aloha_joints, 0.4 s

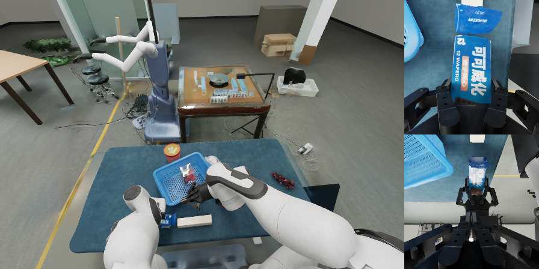R joints 31 -26 1 -160 81 134 14, 302 76 271, -2 82 -57, -100 -2 0, 1. L joints 25 -27 -36 -175 -41 147 72, 278 231 101, 0 -11 -99, -100 -2 0, 50. Camera -45 18 1063, 69 -5 -72, -7 -100 0
[0.432, -0.468, -0.625, -3.061, -0.724, 2.564, 1.257, 0.58, 0.533, -0.450, 0.018, -2.791, 1.407, 2.332, 0.248, 0.01]

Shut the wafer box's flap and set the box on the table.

[0.523, -0.619, -0.471, -2.989, -0.628, 2.290, 1.347, 0.12, 0.602, -0.360, 0.085, -2.705, 1.515, 2.430, 0.230, 0.00]
